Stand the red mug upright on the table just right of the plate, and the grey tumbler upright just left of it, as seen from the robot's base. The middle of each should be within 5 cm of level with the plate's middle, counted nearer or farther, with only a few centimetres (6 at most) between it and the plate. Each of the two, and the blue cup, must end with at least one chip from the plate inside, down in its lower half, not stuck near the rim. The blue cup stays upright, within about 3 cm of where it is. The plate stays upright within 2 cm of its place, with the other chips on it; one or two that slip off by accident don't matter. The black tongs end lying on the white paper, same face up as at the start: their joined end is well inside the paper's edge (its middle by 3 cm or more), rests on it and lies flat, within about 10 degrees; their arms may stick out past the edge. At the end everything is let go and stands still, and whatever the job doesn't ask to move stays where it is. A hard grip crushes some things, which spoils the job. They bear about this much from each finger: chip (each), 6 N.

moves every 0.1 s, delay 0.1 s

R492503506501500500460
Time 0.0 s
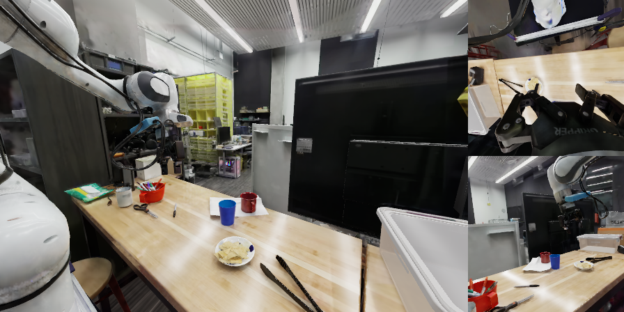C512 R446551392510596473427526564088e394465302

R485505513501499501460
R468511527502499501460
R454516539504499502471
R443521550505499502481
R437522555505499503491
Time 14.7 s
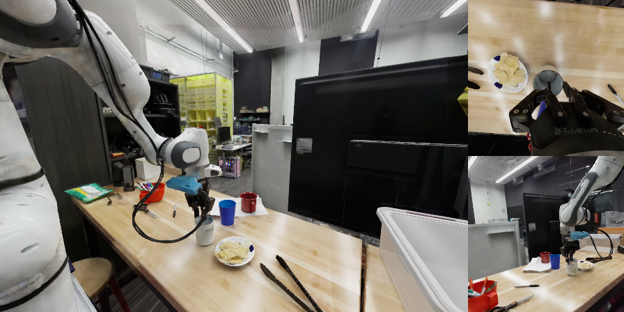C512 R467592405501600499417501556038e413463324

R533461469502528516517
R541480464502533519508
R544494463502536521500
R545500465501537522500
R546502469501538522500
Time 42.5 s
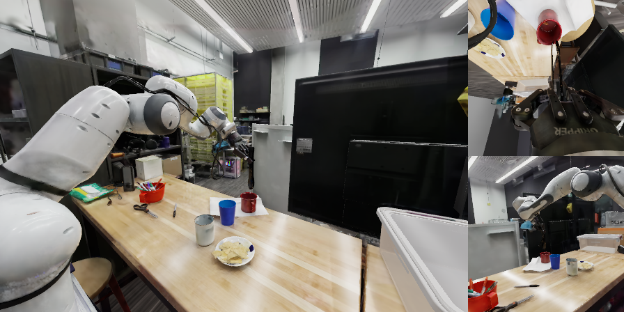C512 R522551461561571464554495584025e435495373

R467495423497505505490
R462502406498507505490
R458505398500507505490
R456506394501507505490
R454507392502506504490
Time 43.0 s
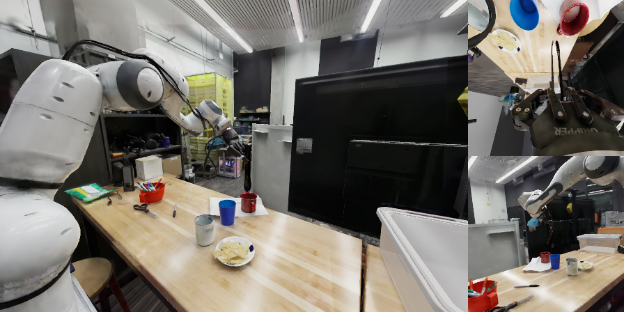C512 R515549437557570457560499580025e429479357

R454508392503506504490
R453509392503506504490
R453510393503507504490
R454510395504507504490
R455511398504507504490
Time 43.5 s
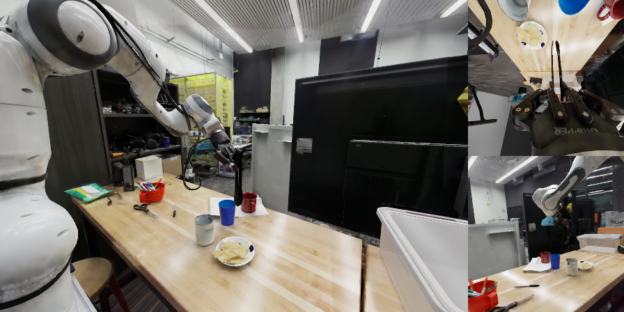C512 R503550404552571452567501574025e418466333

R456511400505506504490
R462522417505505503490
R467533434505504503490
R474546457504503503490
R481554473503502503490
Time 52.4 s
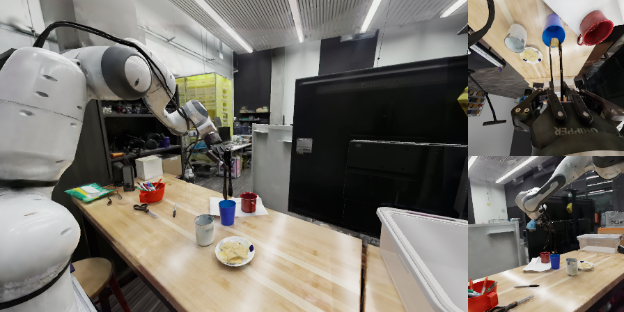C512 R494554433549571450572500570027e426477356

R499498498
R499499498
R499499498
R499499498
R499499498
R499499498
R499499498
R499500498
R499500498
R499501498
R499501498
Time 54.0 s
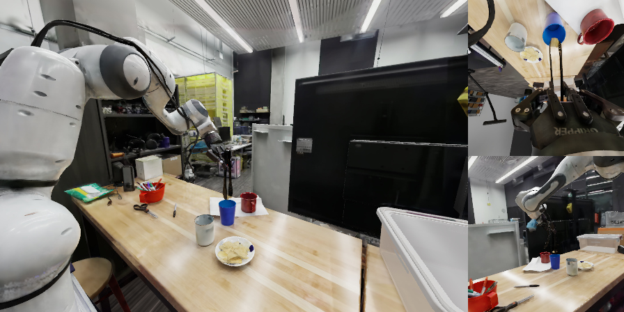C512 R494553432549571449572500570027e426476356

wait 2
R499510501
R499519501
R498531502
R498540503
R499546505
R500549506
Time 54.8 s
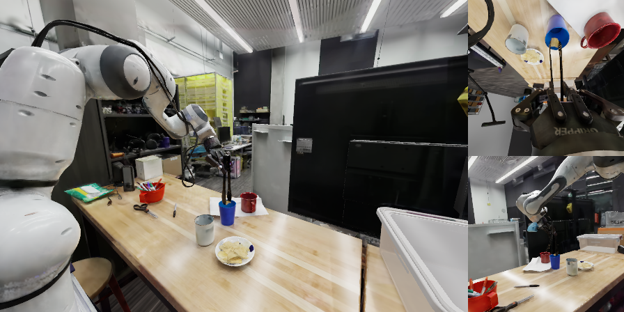C512 R493561431549571449571502570027e426477357

R501546506
R502541506
R503528507
R503516507
R504508508502500498490
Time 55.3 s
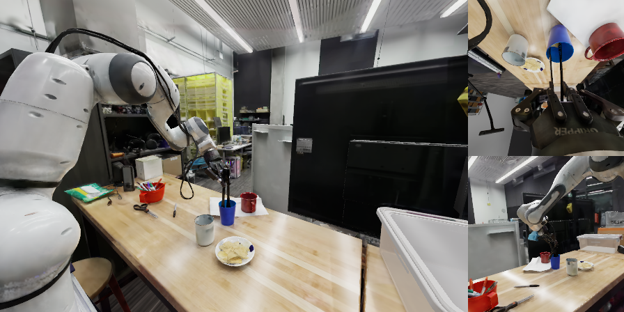C512 R492574431548571448571503570027e428479359

R504505508503500498490
R504505507503500498490
R504504507502500498490
R503504505
R502504504
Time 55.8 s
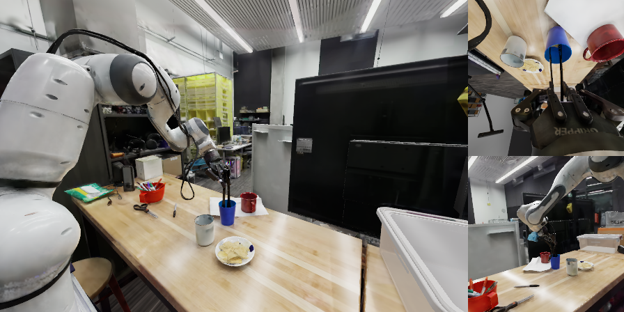C512 R493574432549571450571501570027e428479360

R501504503
R501502502
hold
R500499502
R500499502
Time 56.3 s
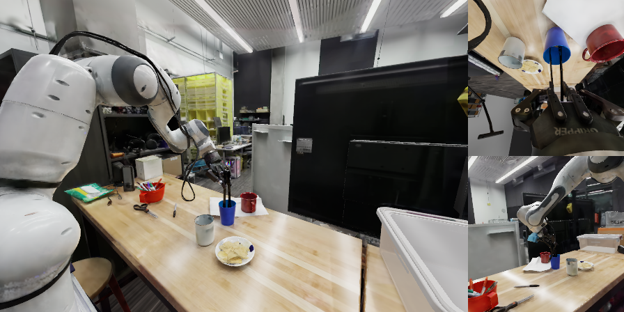C512 R493575432549571450571500570027e428480360

R500499502
hold
hold
hold
R500500499500501500514
R500499499500501500505
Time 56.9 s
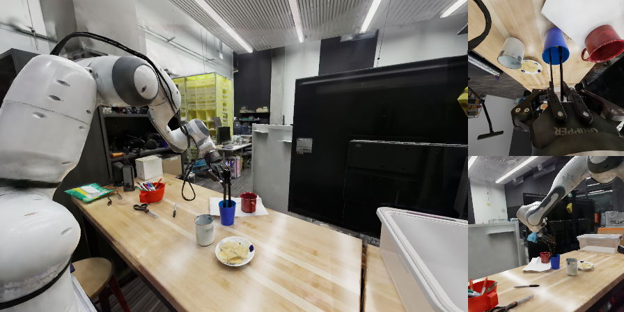C512 R493575433549571450571500570027e428480361

R500498499500501500473
R499498498500501500466
R499498498500501500470
R499498498500501500474
R499498498500501500474
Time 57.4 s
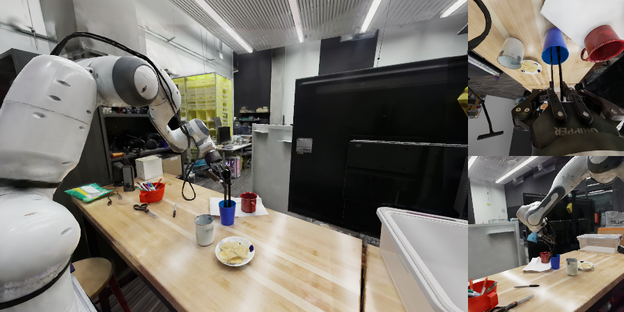C512 R493575433549572450571500570026e428480361

R499499497499500500474
R499499497
R499499497
R499499497
R499499498
hold
R500490499
R500481499
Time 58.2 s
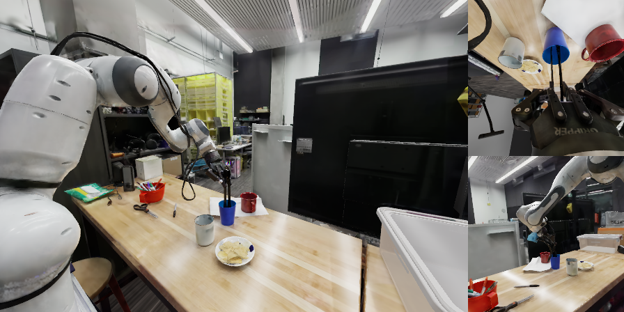C512 R493575433549571450572500570025e428480360

R500460500
R500443500
R500433499500499502490
R500430498
R504450483500504505490
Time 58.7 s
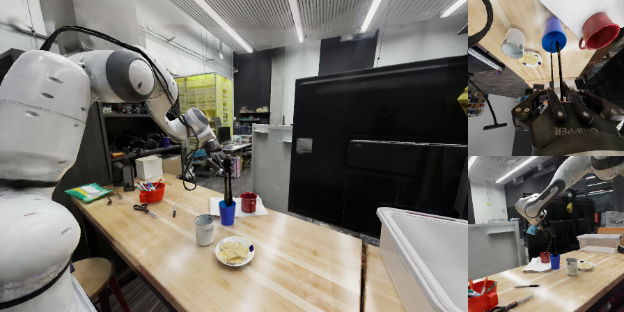C512 R494556432550570449573498569025e427477357

R508471468500509506490
R517492447499515509490
R524503431499520511490
R528509419499523512490
R527509414499524512490
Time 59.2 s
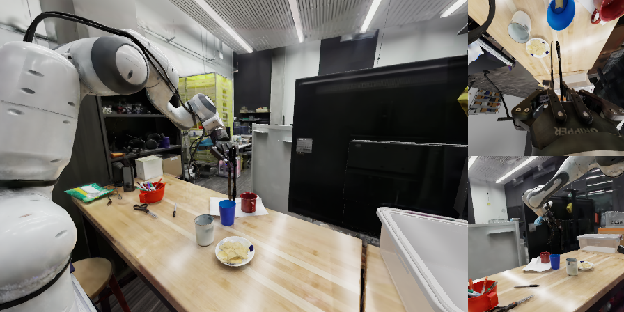C512 R502550414534572439585504552025e428474351

R524508413500524512490
R521508413500524512490
R515516427501520510490
R510525441501516509490
R501537465502509506490
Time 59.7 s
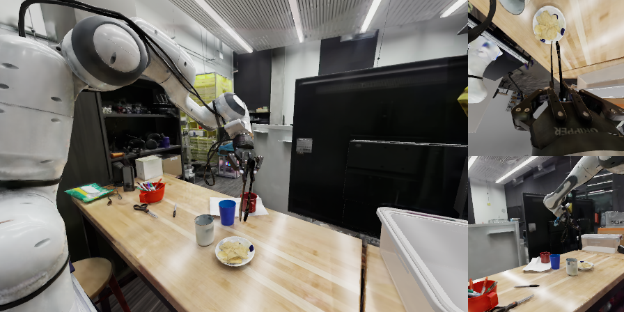C512 R513554383505572430596515522025e434473345

R496546484503504504490
R494547498503501503490
R495544503503501501490
R497531504504501500490
R498519504504501500490
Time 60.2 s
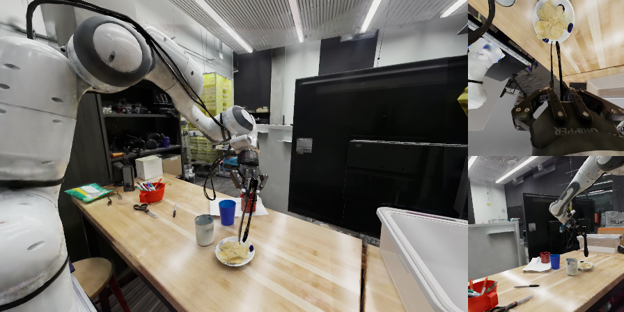C512 R513567378501571429596519519025e436474345

R498510504504501500514
R499506504504501500507
R499506504504501500507
R499507504504501500500
R498506503504501500500
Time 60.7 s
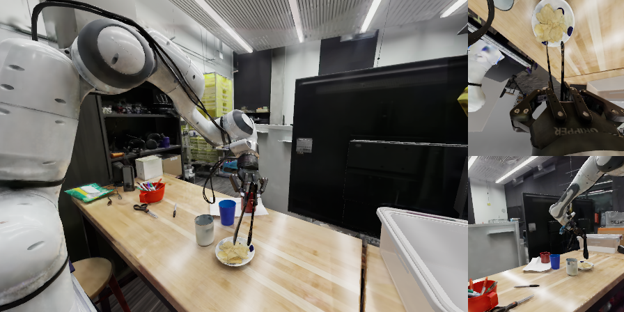C512 R513569378500572430596519520033e437474345

R498504501
R498502501
R498501500
R498500500
R498500500
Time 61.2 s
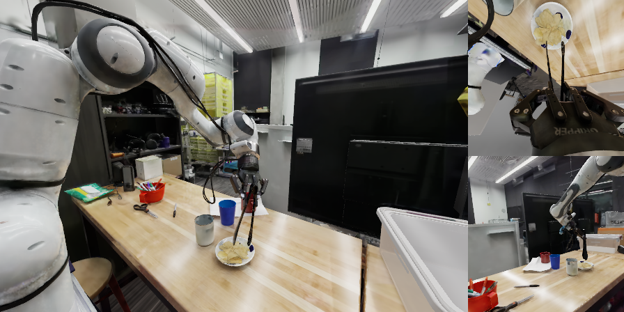C512 R513571379500573432596518519033e437474345

R498499500
R498499499
hold
hold
hold
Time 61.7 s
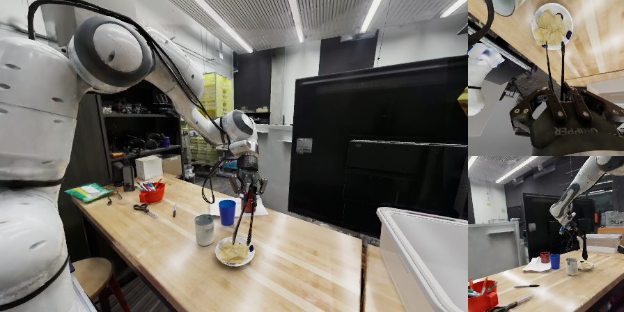C512 R512570379500574432596518519033e436474345

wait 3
R501507501500501500500
R501514500500502500500
R501519500
R502521500500503500500
R502520501
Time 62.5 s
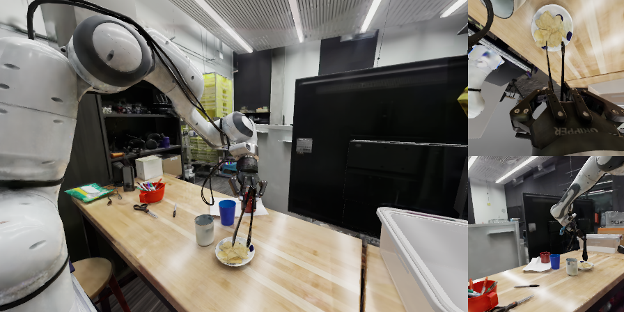C512 R512574378499574433597517518033e436474345

R503517501
R503512502
R503508502
R503505502
R503504502
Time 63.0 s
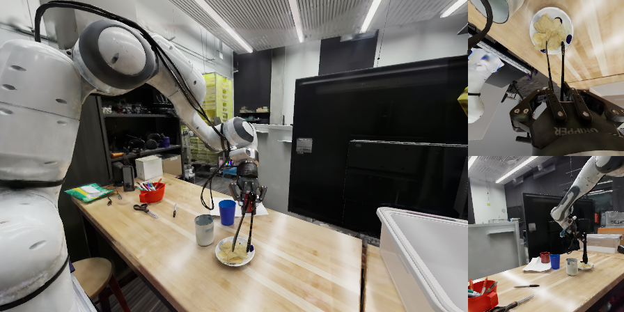C512 R512577378499574433597517517033e437475346

R503504502
R503504502
R503503502
R503501502
R503500502
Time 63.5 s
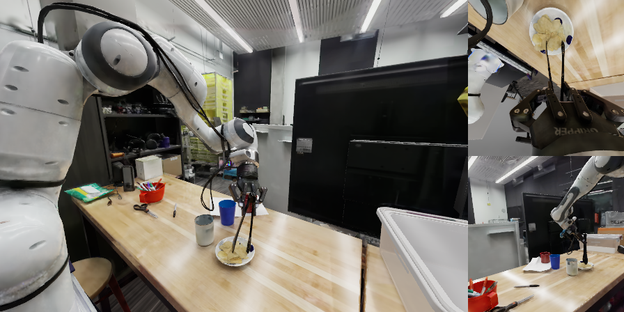C512 R512578378498574433597517517033e438475347

R502499501
hold
hold
R498498500
R498499500
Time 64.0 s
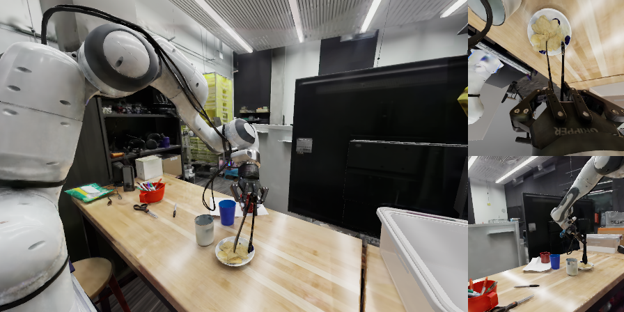C512 R513578379498574433597517516033e438476347

R498499499
R499499499
R499499498
R499499498
R499499499
R499499499
R499499499
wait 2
R500499500500500500467
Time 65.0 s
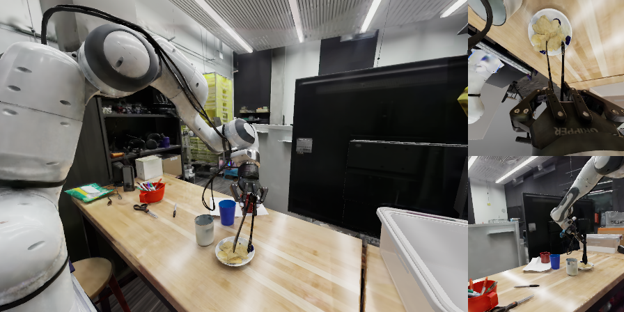C512 R512578379498574433597518516033e438476347

R500499500500500500467
R500499500500500500469
R500499500500500500469
R500499500500500500469
hold
R500493500
R500488500
R500472500
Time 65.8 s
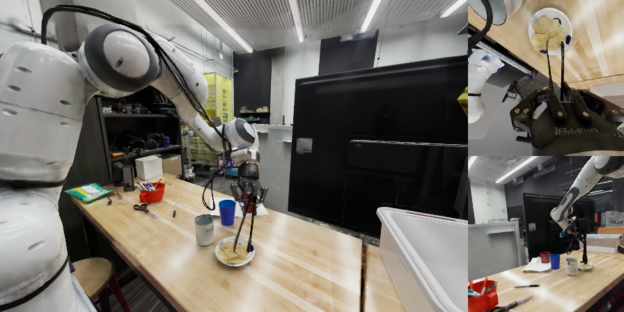C512 R512577378498574432597518516031e438475346

R499457500
R499441501
R498430501
R481441510501497498490
R464457519501497496490
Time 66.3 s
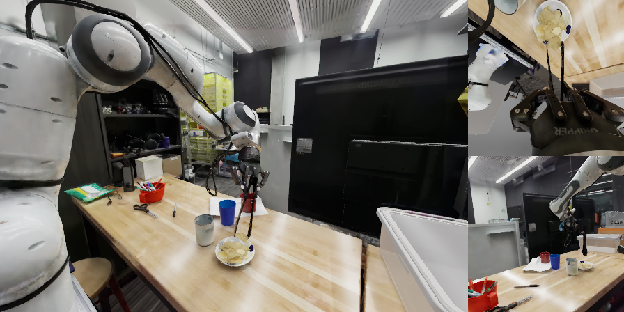C512 R512558379497574432597517515031e434473344

R439478532500496493490
R422492540499497490490
R413501541498498488490
R413504538498499487490
R431504527499500488490
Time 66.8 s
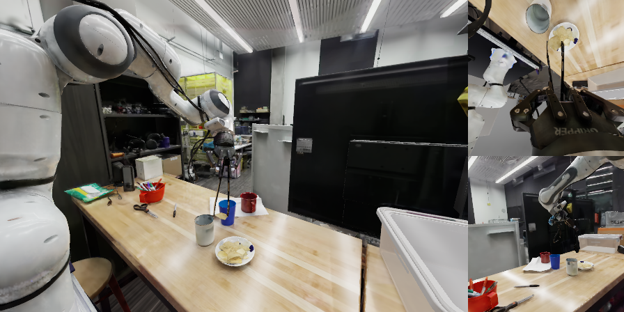C512 R485551396508573432598509520031e426470343

R449504517500500490490
R473503505501501494490
R489503498501502496490
R498502494501503497490
R499502493501503498490
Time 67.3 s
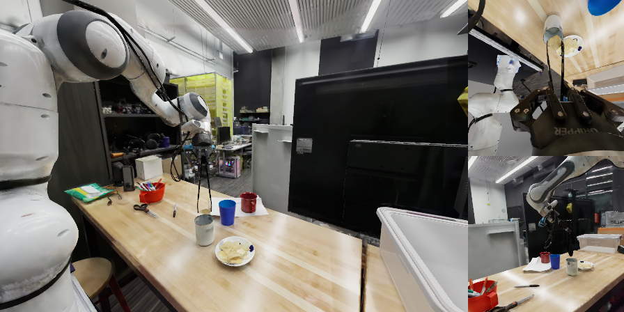C512 R472552402514571431598502522031e422469343

R499502494501502498490
R499502494501502498490
R499502495
R499502497
hold
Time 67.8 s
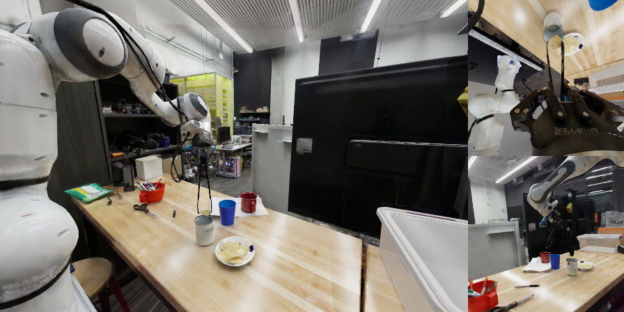C512 R472552400513571431598501519031e421469343

R500502502
R501502503
R501502503
R500501503
R500501502
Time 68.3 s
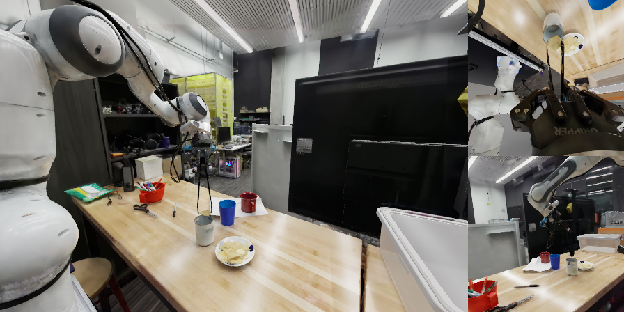C512 R472552400514572432598500520031e421468342

hold
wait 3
R499506502
R496512504
R496520504
R497525503
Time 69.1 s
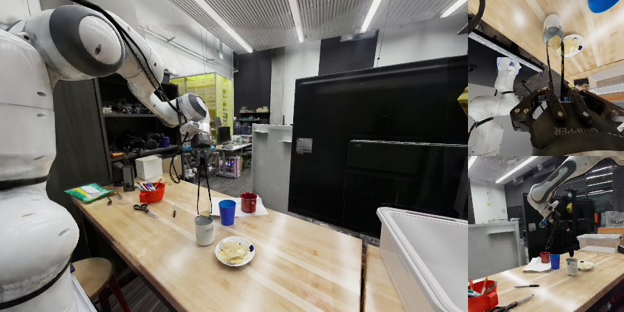C512 R471554401514572432598500520031e421469342

R499530502
R500533501
R501537500
R501539500
R501537499
